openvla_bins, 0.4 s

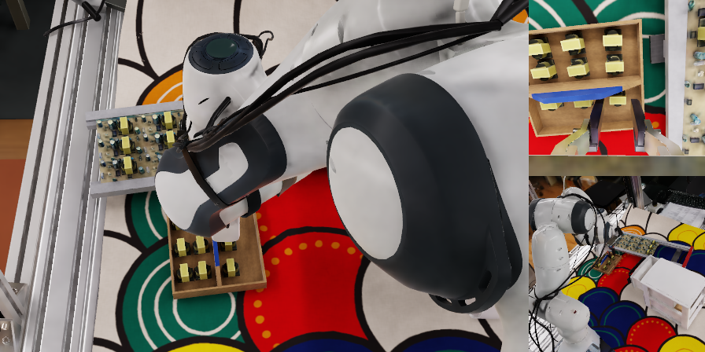R -57 46 976, -3 54 84, -5 -84 54, 27. Camera 892, 2 -54 -84

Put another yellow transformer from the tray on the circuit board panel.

128 135 139 127 128 128 84
